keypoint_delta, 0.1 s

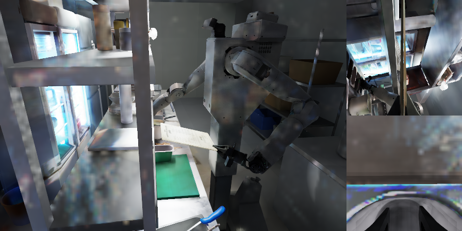R -413 811 1762, -68 73 -8, -10 1 99, 31. L 207 508 931, -89 -25 39, 27 -96 0, 5. Camera 856, 0 34 94, 100 0 0

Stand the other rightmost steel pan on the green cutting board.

R500500500504500461496500539 L477478486502500499503490499
